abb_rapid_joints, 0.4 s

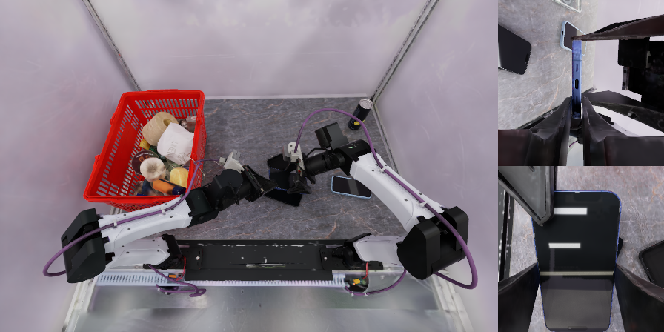R joints 22 77 61 -48 -51 -55, 218 -91 175, -4 82 -57, 100 2 -3, 72. L joints -60 68 39 7 -10 -77, 196 -34 197, 61 -70 -38, 3 -45 89, 8. Camera -109 17 851, 49 3 -87, 1 -100 -3
T_ROB_R: MoveAbsJ [21.7,76.9,60.9,-48.3,-50.5,-55.5], vmax, fine, tool0;
T_ROB_R: g_MoveTo 71.5;
T_ROB_L: MoveAbsJ [-59.5,68.1,39.0,6.8,-10.0,-77.4], vmax, fine, tool0;
T_ROB_L: g_MoveTo 7.7;

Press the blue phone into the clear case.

T_ROB_R: MoveAbsJ [21.0,77.4,60.6,-48.9,-51.3,-56.6], vmax, fine, tool0;
T_ROB_R: g_MoveTo 30.5;
T_ROB_L: MoveAbsJ [-60.0,63.0,35.3,6.8,-9.9,-77.5], vmax, fine, tool0;
T_ROB_L: g_MoveTo 47.8;
